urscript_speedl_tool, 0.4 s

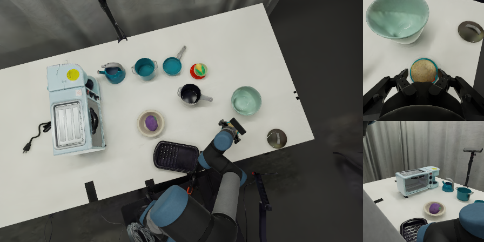R 274 1092 126, 35 89 29, 64 -1 -77, 85. Camera 1138, 0 99 16, 100 0 0

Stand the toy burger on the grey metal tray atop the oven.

speedl(in_tool([-0.001, -0.009, -0.057, 0.00, 0.00, 0.00]), a=5)
rq_move(178)
